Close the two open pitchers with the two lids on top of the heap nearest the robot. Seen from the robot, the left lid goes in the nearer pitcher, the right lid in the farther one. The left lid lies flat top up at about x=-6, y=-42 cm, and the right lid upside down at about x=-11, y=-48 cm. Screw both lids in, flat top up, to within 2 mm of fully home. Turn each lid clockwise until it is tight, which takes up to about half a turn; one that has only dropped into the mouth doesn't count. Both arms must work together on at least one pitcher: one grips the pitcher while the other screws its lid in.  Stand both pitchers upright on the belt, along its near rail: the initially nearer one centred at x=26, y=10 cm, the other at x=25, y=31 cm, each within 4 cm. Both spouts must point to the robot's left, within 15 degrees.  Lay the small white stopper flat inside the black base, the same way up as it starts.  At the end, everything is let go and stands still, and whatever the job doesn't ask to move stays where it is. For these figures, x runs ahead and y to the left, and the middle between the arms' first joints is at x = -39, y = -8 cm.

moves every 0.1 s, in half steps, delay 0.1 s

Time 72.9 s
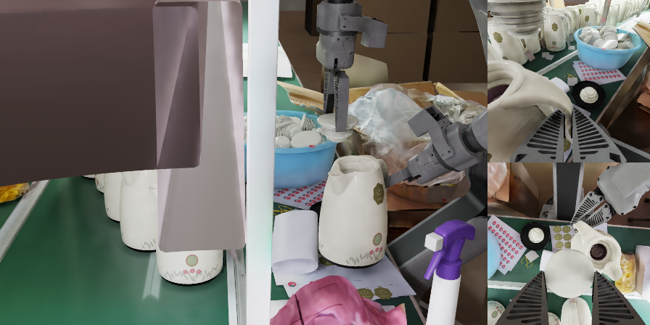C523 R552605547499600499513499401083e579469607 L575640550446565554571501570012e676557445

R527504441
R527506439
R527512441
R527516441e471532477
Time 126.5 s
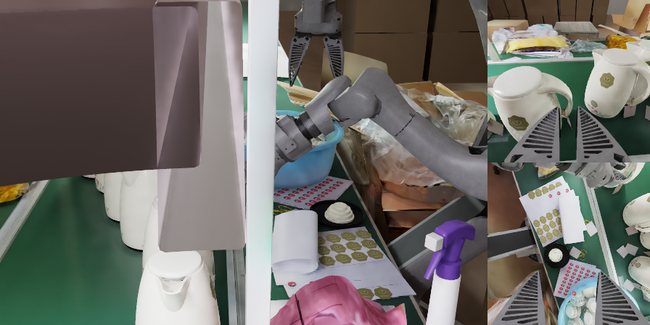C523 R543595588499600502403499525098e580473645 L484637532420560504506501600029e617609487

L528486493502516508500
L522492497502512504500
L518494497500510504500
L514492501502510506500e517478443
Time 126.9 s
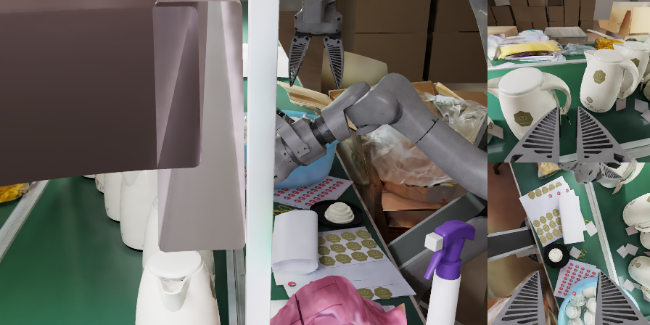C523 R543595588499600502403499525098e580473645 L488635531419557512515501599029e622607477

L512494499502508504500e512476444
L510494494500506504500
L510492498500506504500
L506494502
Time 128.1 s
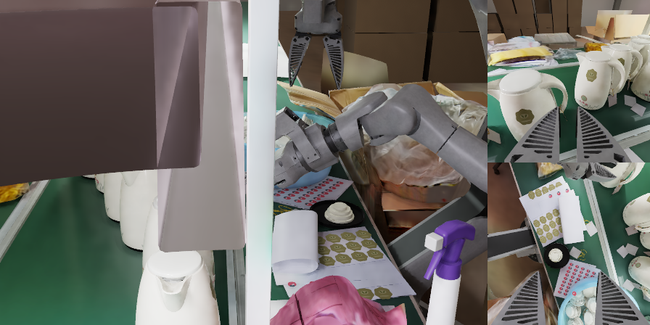C523 R543595588499600502403499525098e580473645 L491634531418554518522501598029e627602465

hold
hold
hold
hold
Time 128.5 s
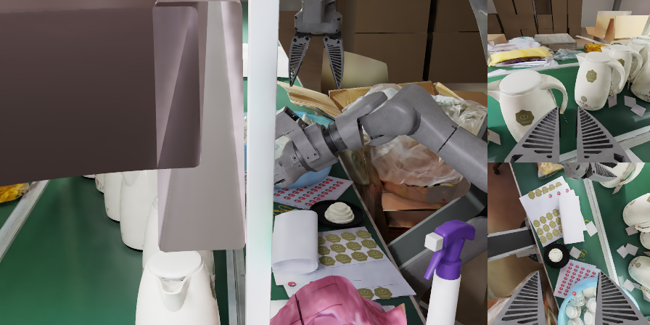C523 R543595588499600502403499525098e580473645 L491634531417553518522501598030e627602465

hold
hold
hold
hold
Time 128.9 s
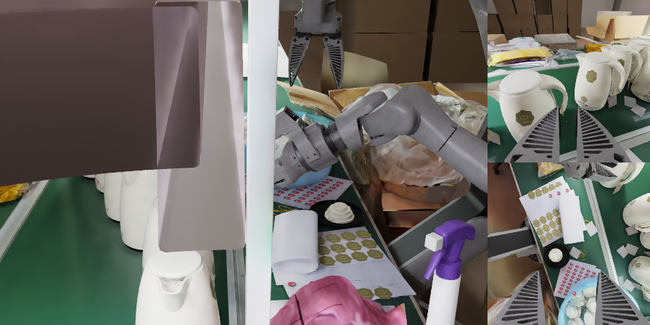C523 R543595588499600502403499525098e580473645 L491634531417553518522501598030e627602465

hold
hold
hold
hold
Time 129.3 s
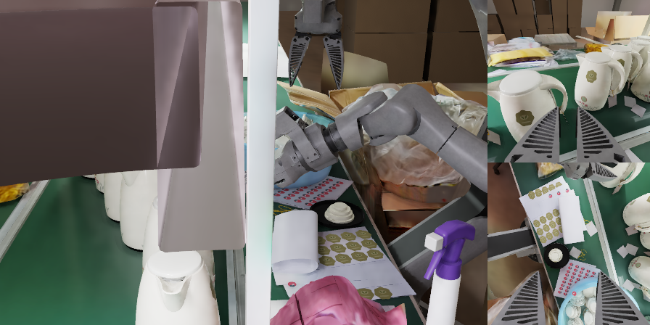C523 R543595588499600502403499525098e580473645 L491634531417553518522501598030e627602465

done
